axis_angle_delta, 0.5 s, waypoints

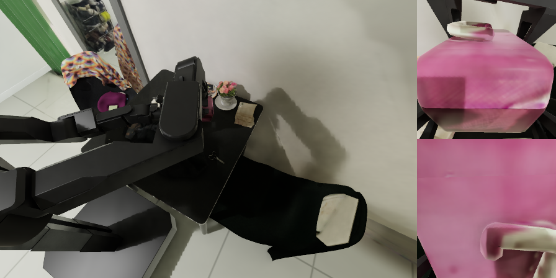R 572 -290 218, 15 5 -99, 84 52 15, 88. L 531 -221 176, 53 -84 -8, -84 -54 -1, 96. Camera 129 -572 805, 46 25 -85, 48 -88 0

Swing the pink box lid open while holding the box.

right rotation: 0.62 0.64 -0.44 0.1; gripper: 6.0
left position: 0.4 -1.1 -0.1; rotation: -0.75 0.65 0.09 0.8
